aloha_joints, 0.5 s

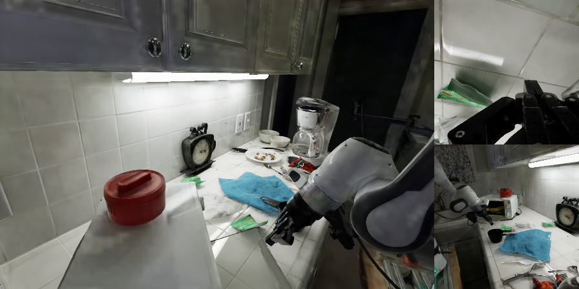R joints 0 -14 16 -171 28 186 -17, 425 54 55, 47 4 -88, -10 100 -1, 0. Camera 379 532 489, 39 -86 -34, -90 -43 4
[0.005, -0.239, 0.276, -2.978, 0.495, 3.250, -0.299, 0.00]

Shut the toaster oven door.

[-0.057, -0.269, 0.321, -2.877, 0.476, 3.116, -0.332, 0.00]
